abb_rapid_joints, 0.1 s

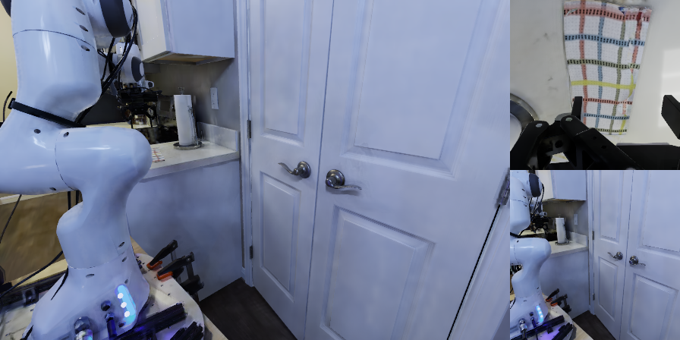R joints 58 16 1 -98 3 130 -13, 608 -355 161, 23 -9 -97, 32 95 -1, 76. Camera -500 63 330, 64 -69 -34, -73 -68 -1
MoveAbsJ [57.9,15.9,1.3,-98.2,2.8,129.5,-12.9], vmax, fine, tool0;
g_MoveTo 75.9;

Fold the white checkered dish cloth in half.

MoveAbsJ [58.7,0.4,2.1,-115.7,4.9,136.0,-11.6], vmax, fine, tool0;
g_MoveTo 82.8;
